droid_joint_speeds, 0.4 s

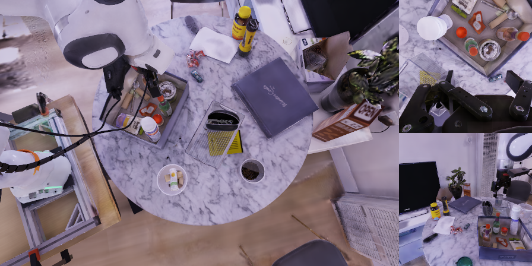R joints -48 -7 53 -130 6 129 12, 513 56 313, 2 -1 -100, 20 98 0, 88. Camera 500 -288 942, 10 20 -98, 90 -44 0

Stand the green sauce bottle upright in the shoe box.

done
